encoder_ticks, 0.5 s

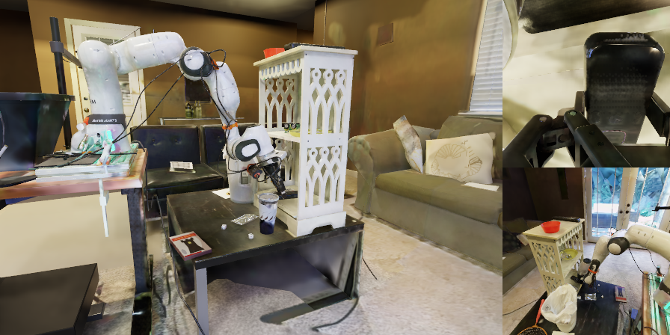R joints -6 75 -3 -87 -8 185 10, 698 -81 129, 39 -6 -92, 14 99 -1, 53. Camera 184 -1166 517, 31 93 -21, 95 -32 0
1982,2905,2018,1061,1957,4153,2166,53

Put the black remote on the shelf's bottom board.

1935,2983,2072,1194,1927,4095,2103,14
